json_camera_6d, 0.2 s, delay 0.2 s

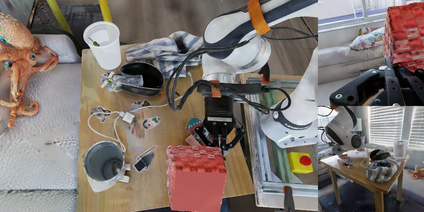R 150 135 522, -7 95 -30, -99 -2 17, 3. Camera 649, 0 -45 -89
{"arm": {"position": [0.150, 0.135, 0.522], "rotation": [-0.153, -0.304, -0.940, -0.986, -0.017, 0.166], "gripper": 0.003}}

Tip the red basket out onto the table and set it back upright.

{"arm": {"position": [0.150, 0.133, 0.522], "rotation": [-0.152, -0.302, -0.941, -0.986, -0.024, 0.167], "gripper": 0.000}}
